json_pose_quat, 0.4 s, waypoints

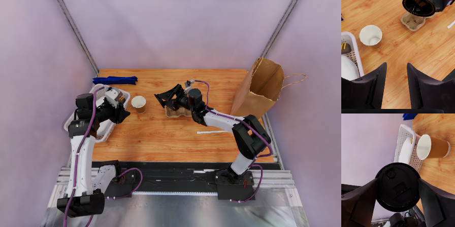R 351 63 221, 58 80 -16, 9 -26 -96, 72. L 245 235 273, 69 -57 -45, -62 -78 4, 35. Camera -172 12 954, 51 1 -86, 1 -100 -1
{"right": {"position": [0.351, 0.063, 0.221], "rotation": [0.589, -0.747, 0.151, -0.271], "gripper": 0.072}, "left": {"position": [0.245, 0.235, 0.273], "rotation": [0.189, 0.807, -0.272, 0.488], "gripper": 0.035}}

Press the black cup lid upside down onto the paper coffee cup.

{"right": {"position": [0.355, 0.086, 0.199], "rotation": [0.502, -0.786, 0.006, -0.360], "gripper": 0.065}, "left": {"position": [0.226, 0.287, 0.237], "rotation": [0.133, 0.909, -0.243, 0.311], "gripper": 0.037}}
